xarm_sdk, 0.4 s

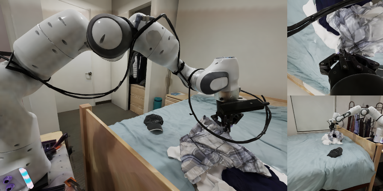R 741 -400 213, 29 -15 -95, -64 70 -31, 10. Camera 90 -509 487, 64 73 -26, 76 -64 7
arm.set_servo_cartesian([740.8, -400.5, 212.6, -162.0, 6.1, -135.6])
arm.set_gripper_position(99)

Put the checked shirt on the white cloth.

arm.set_servo_cartesian([744.8, -419.0, 182.0, -161.4, 6.8, -135.9])
arm.set_gripper_position(0)
